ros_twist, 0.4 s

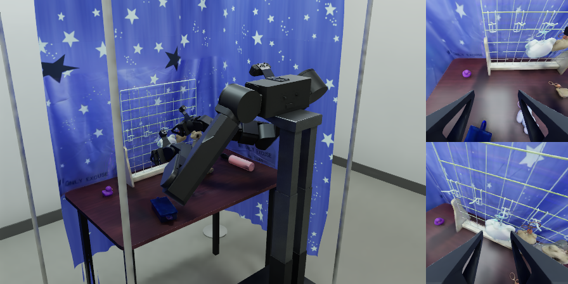R 562 94 268, 89 30 -33, 36 -92 15, 49. L 430 281 208, 89 0 -46, 0 -100 0, 79. Camera -984 1163 881, 72 -61 -34, -65 -76 0

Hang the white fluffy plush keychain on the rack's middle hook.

right_twist: {linear: {x: 0.000, y: 0.000, z: -0.001}, angular: {x: 0.00, y: 0.00, z: 0.00}}
right_gripper: {position: 0.050}
left_twist: {linear: {x: 0.000, y: 0.000, z: 0.000}, angular: {x: 0.00, y: 0.00, z: 0.00}}
left_gripper: {position: 0.080}
